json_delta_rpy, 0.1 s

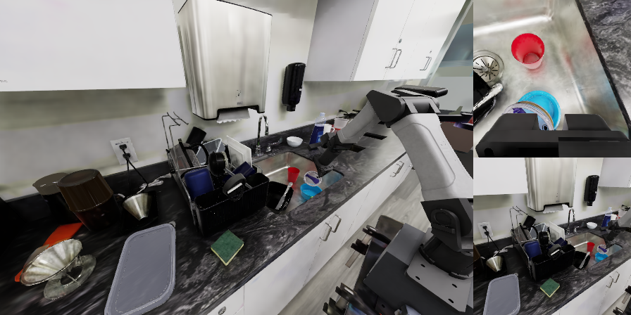R 407 -281 145, 42 -26 -87, -33 -94 12, 5. Camera 84 463 620, 75 -47 -47, -53 -84 -1

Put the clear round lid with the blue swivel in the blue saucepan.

{"arm": {"position": {"x": 1.2, "y": -1.0, "z": -2.9}, "rotation": {"roll": 0.0, "pitch": -0.2, "yaw": -0.3}, "grip": 0.00}}
